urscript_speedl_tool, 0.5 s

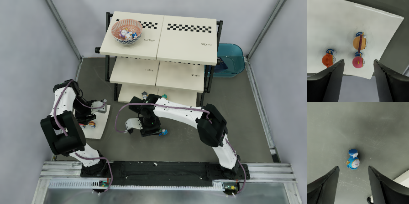R -19 877 333, -11 99 -12, -30 8 95, 50. L -367 860 390, 22 97 -5, 11 -8 -99, 52. Camera 958, -3 87 49, 100 3 0

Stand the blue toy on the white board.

speedl(in_tool([0.026, 0.001, 0.003, -0.15, -0.50, -0.05]), a=5) # right
rq_move(115) # right
speedl(in_tool([-0.002, 0.002, 0.002, -0.01, 0.00, 0.00]), a=5) # left
rq_move(97) # left
